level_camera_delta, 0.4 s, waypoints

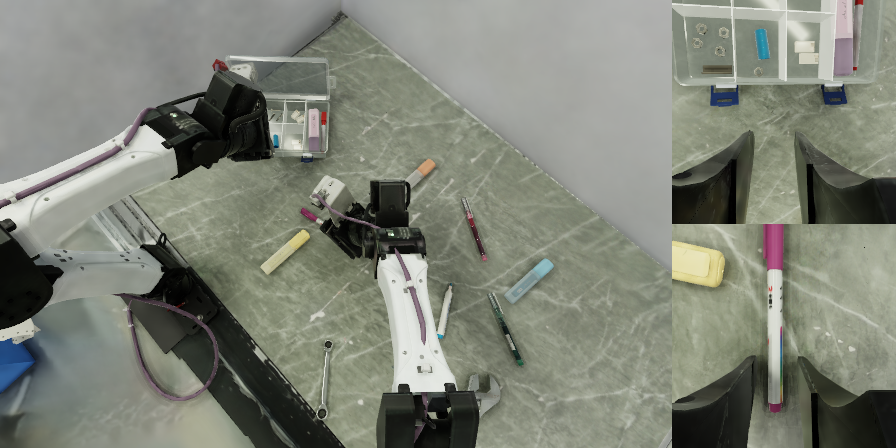R 12 730 214, -56 74 37, 57 1 82, 30. L -146 635 367, 16 78 61, 98 -18 -2, 30. Camera 748, 0 95 31, 100 0 0

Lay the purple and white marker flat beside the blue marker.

R500498496499501499499 L500500500500501499501
